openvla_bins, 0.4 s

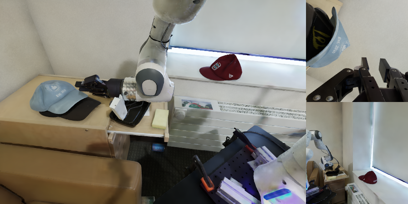R -274 -59 562, -100 -6 5, -2 -41 -91, 22. Camera 506, 7 -77 -64

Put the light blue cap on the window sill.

127 154 148 73 130 132 140
